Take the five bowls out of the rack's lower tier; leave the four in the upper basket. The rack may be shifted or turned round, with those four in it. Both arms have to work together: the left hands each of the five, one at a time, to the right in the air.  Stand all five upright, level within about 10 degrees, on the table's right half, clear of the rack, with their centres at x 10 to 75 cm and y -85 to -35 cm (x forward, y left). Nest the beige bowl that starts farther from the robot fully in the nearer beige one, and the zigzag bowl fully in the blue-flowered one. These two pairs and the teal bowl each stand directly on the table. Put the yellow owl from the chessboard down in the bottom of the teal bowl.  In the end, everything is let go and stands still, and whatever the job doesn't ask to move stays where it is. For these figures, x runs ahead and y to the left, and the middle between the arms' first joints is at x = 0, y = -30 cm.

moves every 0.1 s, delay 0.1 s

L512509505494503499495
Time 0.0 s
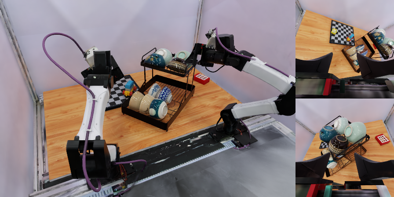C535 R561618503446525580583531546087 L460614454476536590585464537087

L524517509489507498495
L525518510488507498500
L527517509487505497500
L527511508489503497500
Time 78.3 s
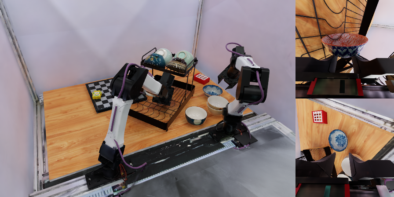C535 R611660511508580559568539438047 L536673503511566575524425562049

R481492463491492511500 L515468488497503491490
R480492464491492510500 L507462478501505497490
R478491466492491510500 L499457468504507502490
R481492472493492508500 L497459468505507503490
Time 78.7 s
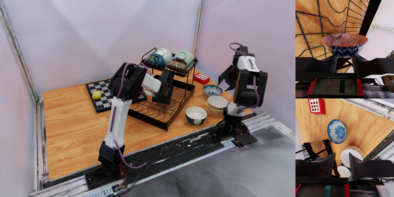C535 R608658503499583555568541439047 L535671501511568572521427565049

R481492473492491508500 L488461465509509507490
R480492473492491507500 L482466465511510511490
R482491475493492506500 L484477468510510511490
R480491474493491506500 L483481468510513512490
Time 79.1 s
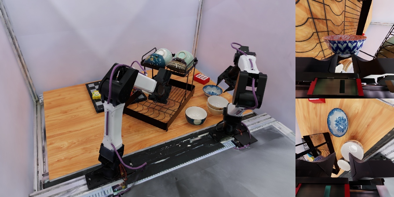C535 R604656498490585551569543442047 L529663491510565575531426560049

R478490473492490507500 L484481470512515513490
R481491476493491506500 L489483475511514510490
R478490475492490506500 L487481474513515511490
R475490473492489506500 L486481475514517511490
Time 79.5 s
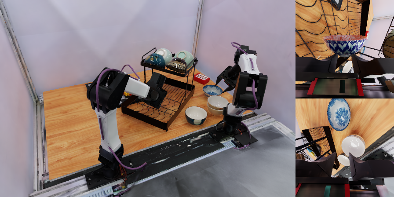C535 R601654494484587547570544444047 L522662482509562578547429552049

R471487471491487507500 L483485470515519514490
R471487470491487507500 L482485470515520515490
R471486470490488507500 L493483474516521515490
R471487470489488507500 L501484476516522515490
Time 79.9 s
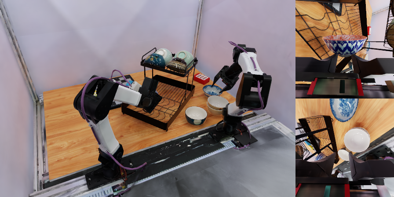C535 R593651489474588541575545451047 L512662472510555583566434536049

R471487471489488507500 L511485478516523515490
R472487472488489506500 L518486479516523515490
R473488472488489506500 L528485480516524515490
R473487473488490505500 L533484481517524515490
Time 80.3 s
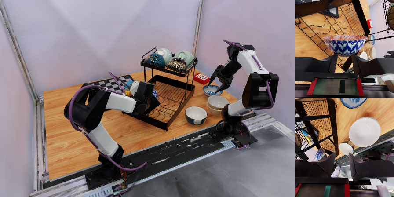C535 R587649484466588533579545459047 L511661467515549586580443519049

R474487473488490505500 L537483484517523515490
R475486474488490505500 L539482486518521514490
R476486475488491504500 L544481488518521514490
R476486475488491504500 L548484489517520514490
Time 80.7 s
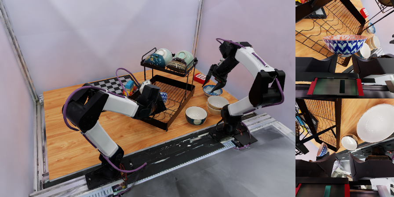C535 R579646480460588523582546466047 L519660462525542587590457495049

R476487475488490503500 L552485491516520515490
R478487476488491503500 L556480494517520513490
R485489480489494502500 L547472499516515506490
R486489480490494502500 L550468500516515504490
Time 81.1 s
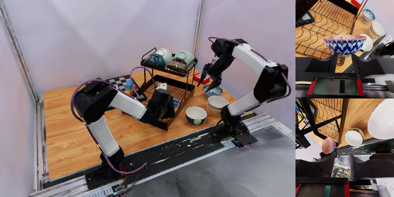C535 R572643476455588513584547473047 L530663459532540586594477475049

R486489480490493501500 L551469499515515504490
R487489480491493501500 L550472498513514503490
R489500478492496500500 L539475497510511500490
R492510478493499500500 L524477497508508497490
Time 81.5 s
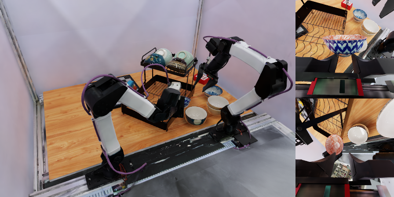C535 R567641474453588507585548477047 L541660460538535585592489463049

R493516477494500500500 L516478498506505495490
R497515482495501499500 L516479497505505494490
R498512486496501498500 L516480497504505494490
R499511489497501498500 L516481496504505494490
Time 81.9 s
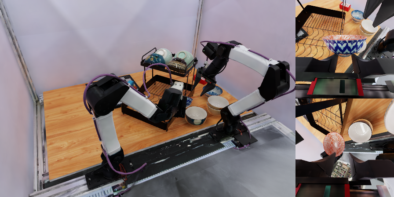C535 R564644470451587503585548478047 L542659460539534586592491461049

R500513488496501497500 L515482496503505494490
R502513488497501497500 L513484496502504495490
R502512489497501497500 L509489498501503496490
R502512489497501497500 L505494498
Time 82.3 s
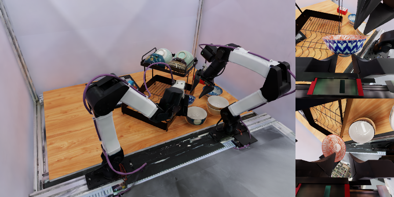C535 R562647468450587502584549477047 L545656460543530585590489459049

R502512489497501497500 L501498498
R502510490497501497500
R503507491498501497500
R505505492498501497500
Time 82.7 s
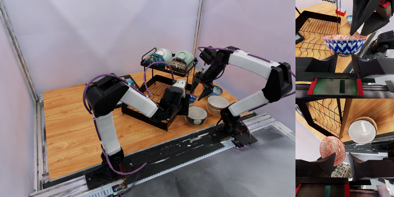C535 R561649467450587502584549477047 L546655459544529585590488457049

R506505493497501497500
R506505492497501496500
R506505492497501496500 L499503500
R506505493497500496500 L499503500
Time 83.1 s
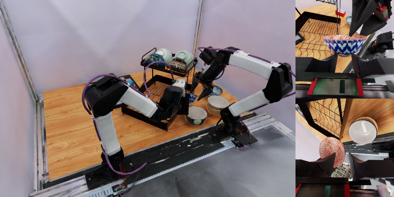C535 R561649467450587503584549477047 L546654459545528585590488457049

R506504493497500497500 L499503500
R505503494497500498500 L499503500
R504502496 L499503500
R502500498 L499503500
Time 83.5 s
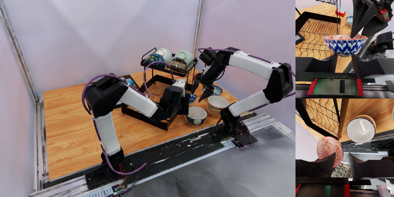C535 R562650465452588501585547476047 L546654459545528585590488457049

L499503500
L499503500
L499503500
L499503500
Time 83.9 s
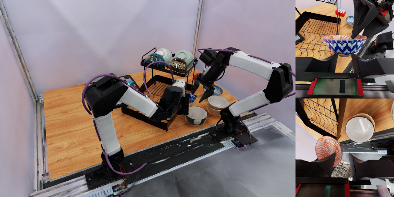C535 R563650465453588500585546475047 L546654459545528585590488457049

R500499506499499501500 L499503500
R501499510497498502500 L499503500
R500499509497498502500 L499502500
R498497504498497503500 L499502500
R496494499500496503460 L499502500
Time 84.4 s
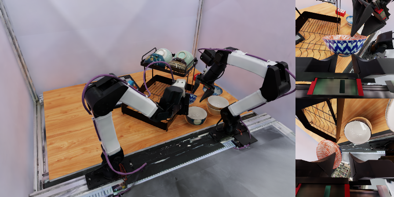C535 R564652468454589499585544472047 L546654459544529585590488457049

R496493499500496503460
R496493499500497503465
R497493500500498502493
R498494500 L498501501
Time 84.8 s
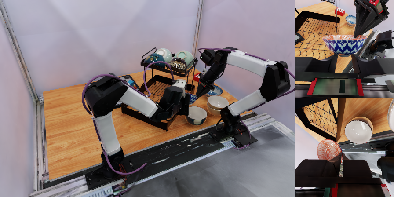C535 R564651468453588498585545474005 L547654459545529584589488456049

R497495500 L498501501
R497495500 L498502501
R498496500 L498502501500499501523
R497496500 L498502501500499502523
